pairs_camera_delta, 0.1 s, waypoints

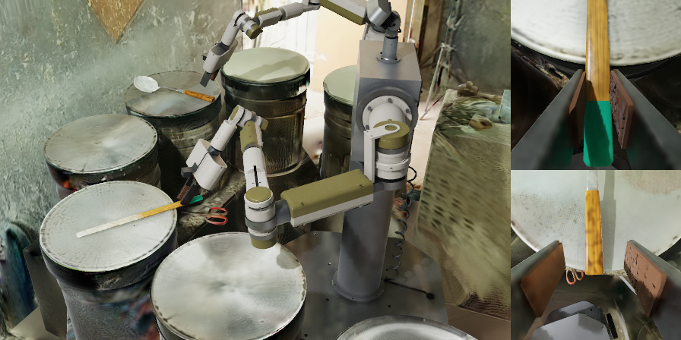R -177 -339 2220, -41 62 67, 45 -51 74, 51. L -209 84 1740, -53 80 28, -40 -52 75, 18. Camera 1967, 0 -83 -56

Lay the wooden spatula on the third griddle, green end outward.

R: position x=-1 y=-2 z=-2 rotation rx=+0.1 ry=-0.3 rz=-0.2 grip=+1 | L: position x=+0 y=-9 z=-6 rotation rx=-0.1 ry=-0.3 rz=-0.4 grip=-18
